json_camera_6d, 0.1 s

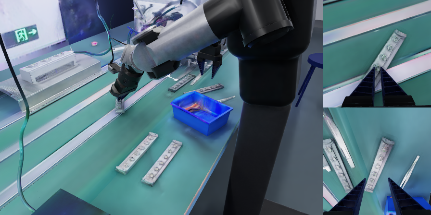R 219 -156 1271, 0 85 52, 75 35 -57, 56. L -187 -38 1187, -38 46 80, 74 -37 56, 15. Camera 614, 0 -85 -52
{"right": {"position": [0.219, -0.156, 1.271], "rotation": [0.667, -0.388, 0.636, 0.745, 0.347, -0.569], "gripper": 0.056}, "left": {"position": [-0.187, -0.038, 1.187], "rotation": [-0.548, -0.812, 0.200, 0.745, -0.365, 0.559], "gripper": 0.015}}

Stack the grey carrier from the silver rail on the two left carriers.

{"right": {"position": [0.227, -0.145, 1.280], "rotation": [0.746, -0.347, 0.568, 0.666, 0.389, -0.637], "gripper": 0.056}, "left": {"position": [-0.187, -0.038, 1.187], "rotation": [-0.548, -0.812, 0.200, 0.745, -0.366, 0.557], "gripper": 0.000}}
